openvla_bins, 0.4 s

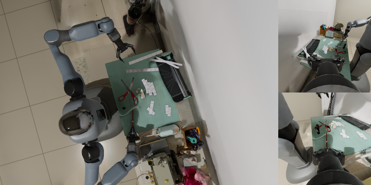R -49 268 1955, 1 -69 72, 100 0 -1, 7. L -65 -243 1801, 49 67 55, -81 59 0, 100. Camera 1987, -2 -2 -100

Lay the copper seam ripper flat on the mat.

127 128 134 128 128 128 0 128 128 128 128 128 128 249
